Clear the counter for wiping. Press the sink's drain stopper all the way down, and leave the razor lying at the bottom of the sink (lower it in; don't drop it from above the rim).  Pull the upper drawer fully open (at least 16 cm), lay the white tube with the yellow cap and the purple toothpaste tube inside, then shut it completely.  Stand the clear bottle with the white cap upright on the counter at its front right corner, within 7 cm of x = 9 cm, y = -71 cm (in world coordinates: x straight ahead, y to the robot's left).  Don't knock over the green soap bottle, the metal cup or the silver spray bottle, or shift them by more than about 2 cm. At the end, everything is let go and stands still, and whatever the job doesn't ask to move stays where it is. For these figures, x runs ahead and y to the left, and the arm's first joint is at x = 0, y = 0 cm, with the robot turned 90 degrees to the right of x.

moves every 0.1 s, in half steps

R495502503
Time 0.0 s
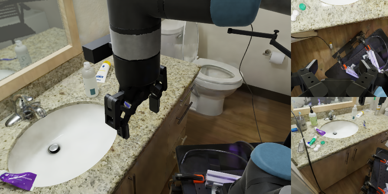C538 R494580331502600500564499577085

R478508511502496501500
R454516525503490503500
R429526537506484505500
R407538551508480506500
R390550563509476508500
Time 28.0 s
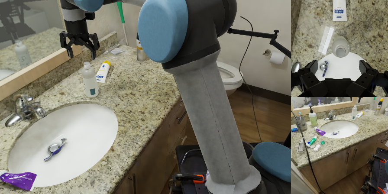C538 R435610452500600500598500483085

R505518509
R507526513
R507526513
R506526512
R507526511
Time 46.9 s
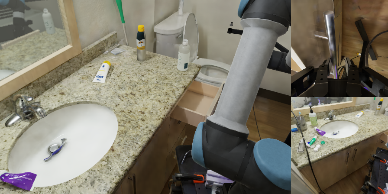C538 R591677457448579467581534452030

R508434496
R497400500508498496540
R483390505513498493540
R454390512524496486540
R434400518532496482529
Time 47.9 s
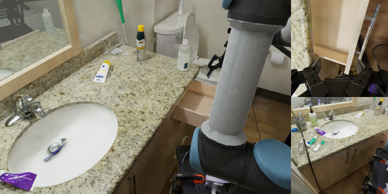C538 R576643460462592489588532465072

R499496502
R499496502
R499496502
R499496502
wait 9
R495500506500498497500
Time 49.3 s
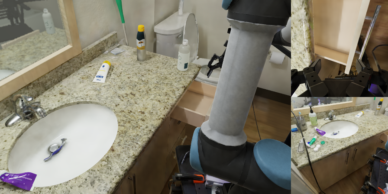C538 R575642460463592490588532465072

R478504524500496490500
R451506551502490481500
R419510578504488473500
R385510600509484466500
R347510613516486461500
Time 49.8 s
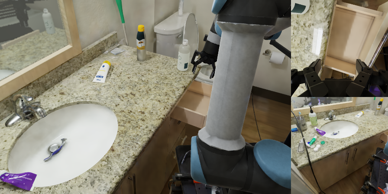C538 R559643476481598491595516475072

R306508616523484462500
R268502608530486463500
R234498591536488468500
R211494564541492474500
R198490533544492484500
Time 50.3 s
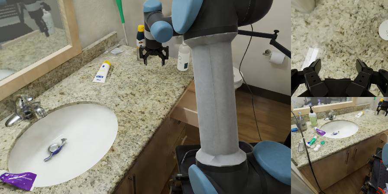C538 R501642497506598518599496486072

R206488501543494491500
R227486475541494497500
R268488459534496502500
R322492456526496506500
R391498469515500504500
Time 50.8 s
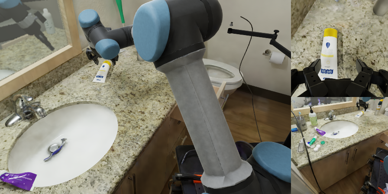C538 R447637490505589545599499489072

R456504485507500501500
R490506497
R502508501
R502506501
R503508500
R503508500
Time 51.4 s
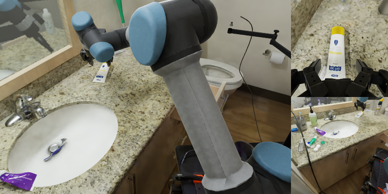C538 R444637489505588547599500489072

R502506501
R502504501
hold
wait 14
R499508507
R499514514500502500500
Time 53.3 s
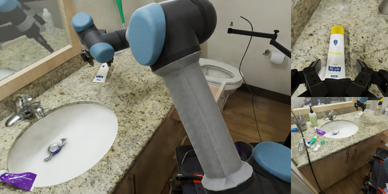C538 R444639490506588547599499489072

R496518520
R495516522500504500500
R495516522
R495516522
R496516520
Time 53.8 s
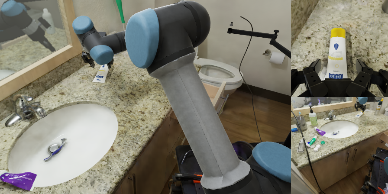C538 R444643494507588546599499487072

R496516520500502503500
R498518519
R499520517
R500520516
R500520516
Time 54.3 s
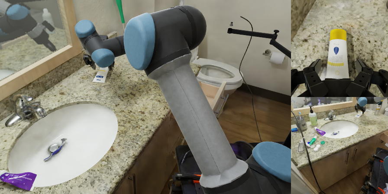C538 R444649498507589546599500486072

R499520514
R499520514
R497510510500500500460
R497502507500500500460
R497496503500498500460
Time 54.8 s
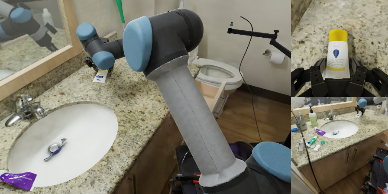C538 R444652500507589546599500485050

R497498500500498500460
R497498500500498500460
R497498500500500500460
R497498500500500500460
hold
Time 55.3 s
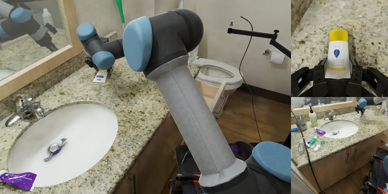C538 R444652500507589546599500486044

R504468498500498500490
R508438496498496499490
R533410488492484494490
R555406480488476490490
R545434485491480492490
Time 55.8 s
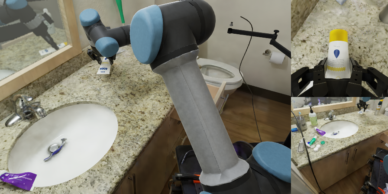C538 R450638498506591542600495496044

R519468495497492497490
R502494501
R502494501
R502494501
R500494500
R500496500
hold
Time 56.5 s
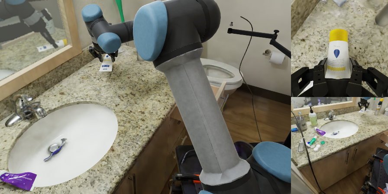C538 R451636498506591541600495498044

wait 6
R504500501
R520500504498496496490
R541498507497492495490
R564498510493488492490
R584496511490486490490
R605498510489482488490
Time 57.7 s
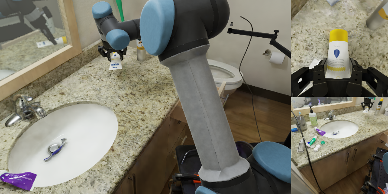C538 R464635499508592538599489506044

R620496507487478487490
R634498503486476486490
R642498496483474486490
R651500488482472488490
R656500479480468489490
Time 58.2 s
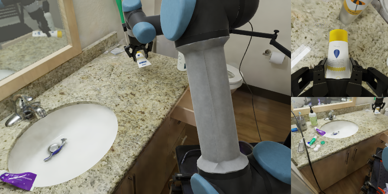C538 R495635499510595528594482528044

R658500471480466489490
R656504459479466491490
R651506450479466494490
R647506442481466495490
R640506436481466498490
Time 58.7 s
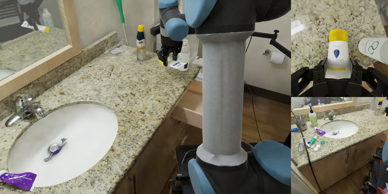C538 R530635489510598516582483555044

R629508430482466501490
R617512425483466502490
R606512423485468503490
R594512425486470504490
R582512427488472506490
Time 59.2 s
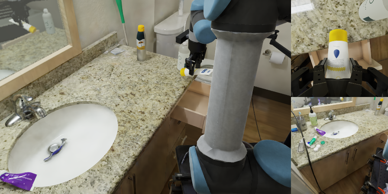C538 R555638472505600506565492576044

R568512432491474505490
R559512437491478505490
R547510445493482505490
R537510455493486505490
R524508468496488505490
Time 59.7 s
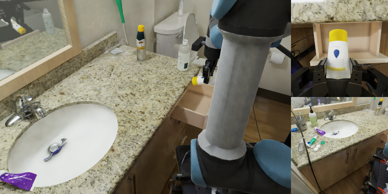C538 R567640459501600501552499585044

R514506480496494502490
R506504489
R501502496
hold
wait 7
R500512500
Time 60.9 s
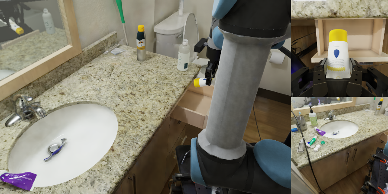C538 R568640457500600500551500586044

R499524502
R499532502
R497532500
R497534500
R497534500
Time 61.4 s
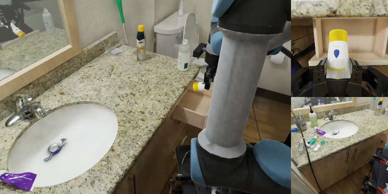C538 R568647458500600500551500586044

R497534500
R497532500
R497534500
R497534500
R497534500
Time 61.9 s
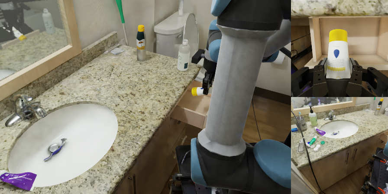C538 R567654458500600500551500586044

R497532500
R497534500
R497534500
R492532504
R488530506502500501490
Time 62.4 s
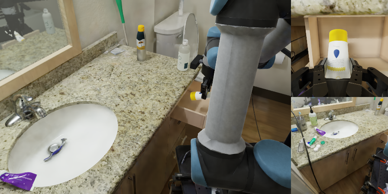C538 R566661459500600500551500586044

R482524509
R480522512502500504490
R476518514
R476518514502500504490
R476514514503498503490
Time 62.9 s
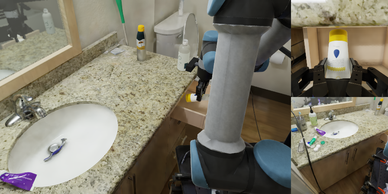C538 R561665461498600501551500586044

R476514517502500504490
R476514517502500504490
R476516517
R475516515503498503490
R473516517503500503490
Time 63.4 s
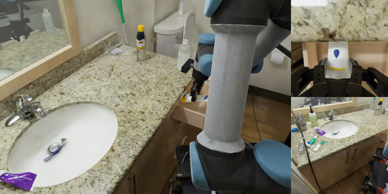C538 R556668464496600502551500586044

R477518515507500508490
R481522513507500513490
R487526510512500520490
R491530508514500524490
R495532503517500527490
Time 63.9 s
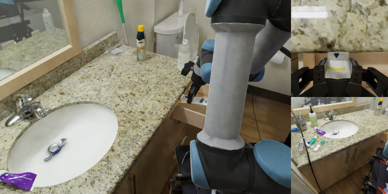C538 R552674467482598511551500586044

R495532503516500528490
R496532502516500528490
R495532503514500527490
R496532502512500523490
R496532502512500520490
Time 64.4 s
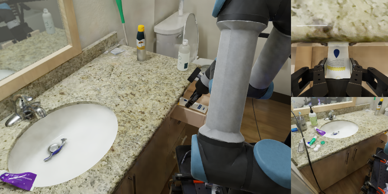C538 R551680467463590521551500586044

R500532500508500512490
R500530500503500505490
R500520500500500500514
R500510500500500500512
R500502500500500500512
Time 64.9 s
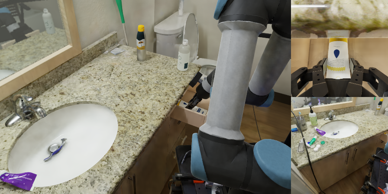C538 R551685467460588524551500586052

R500502500500500500508
hold
hold
R515472491
R527444483
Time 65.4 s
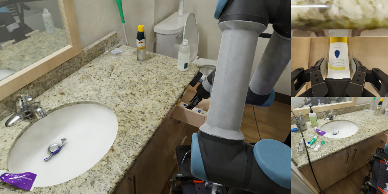C538 R552683467460588524551500586056

R534408474500500500510
R531396468500500500510
R496392458500500500510
R462400451
R436406448
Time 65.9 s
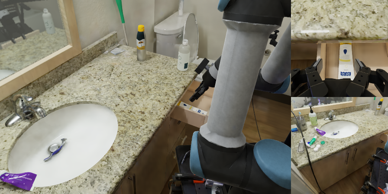C538 R552660458460588523551501586066

R435408450
R433410449
R435410447
R460442467
R483476486
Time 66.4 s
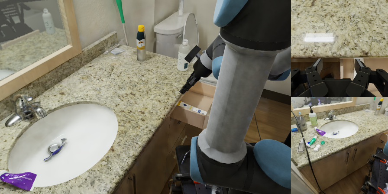C538 R539643448460588523551500586066

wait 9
R496498499
R478498498500498500500
R454498499498496499500
R427498498497494497500
R404498494497492495500
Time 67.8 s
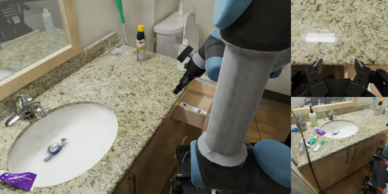C538 R530643447460589521549501587066

R382498487497490495500
R361496478497490495500
R343496465497490495500
R326494451498490493500
R314494434499488494500
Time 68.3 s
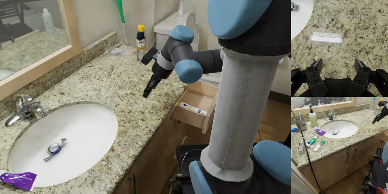C538 R496642439463592516541501591066

R303494415501488496500
R300494394501490496500
R302494373501490498500
R307492354503490500500
R318492337503490503500
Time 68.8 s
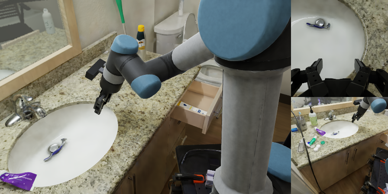C538 R451640412463592514533499594066

R331492324503490503500
R348492315502490507500
R365492314502492507500
R387494316501494508500
R408494328501494506500
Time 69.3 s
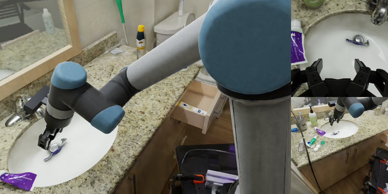C538 R420638370458590513527499596066

R428496344499494507500
R445494371499494504500
R463498403499496504500
R477498443
R489502476
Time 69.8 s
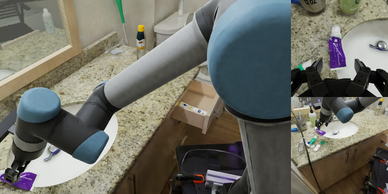C538 R410637346455588511524500597066

R495500496
hold
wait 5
R490508502500496500500
R482514503500494500500
R476518504500492500500
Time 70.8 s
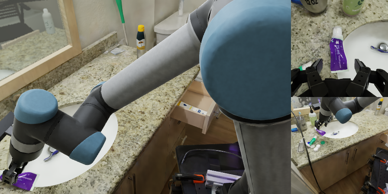C538 R408639346455589510522500598066

R476518504500492500500
R477518507500490500500
R477518507500490500500
R477518507500492500500
R478518505
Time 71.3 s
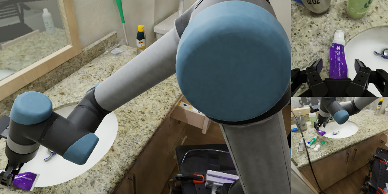C538 R403643347454589507515500599066

R479522504499496502500
R482524503
R485526503
R485524503
R485524503
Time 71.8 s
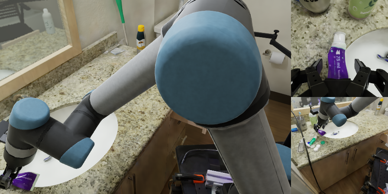C538 R399649347454588506513501599066

R485524503
R492516501502500501460
R496508499502500501460
R498500499500500500460
R501502498500500500460
